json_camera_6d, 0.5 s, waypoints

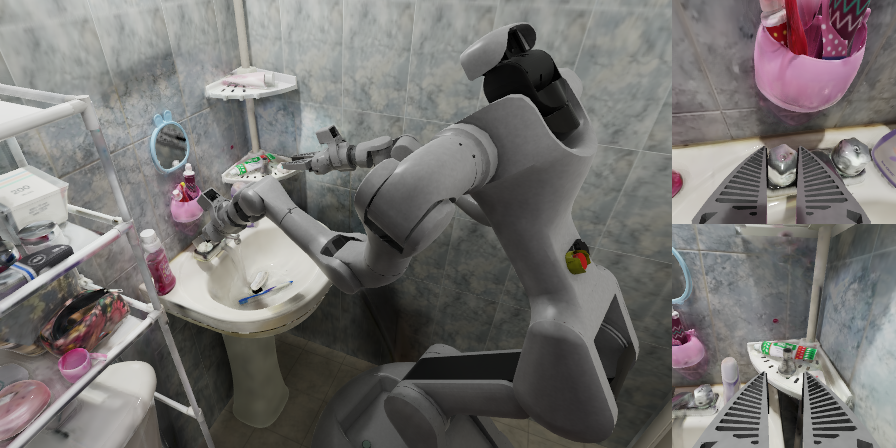R -146 -200 1301, -82 -1 57, 49 -53 69, 45. L -403 44 1212, -61 29 74, 54 -52 66, 39. Base. Camera 775, 0 -83 -56
{"right": {"position": [-0.146, -0.200, 1.301], "rotation": [-0.292, -0.850, -0.437, 0.492, -0.526, 0.694], "gripper": 0.045}, "left": {"position": [-0.403, 0.044, 1.212], "rotation": [-0.578, -0.801, -0.157, 0.544, -0.521, 0.658], "gripper": 0.039}, "base": [0.000, 0.000, 0.000]}

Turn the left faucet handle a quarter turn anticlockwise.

{"right": {"position": [-0.146, -0.200, 1.300], "rotation": [-0.294, -0.850, -0.437, 0.490, -0.526, 0.695], "gripper": 0.046}, "left": {"position": [-0.401, 0.046, 1.214], "rotation": [-0.595, -0.785, -0.176, 0.522, -0.543, 0.658], "gripper": 0.037}, "base": [0.000, 0.000, 0.003]}
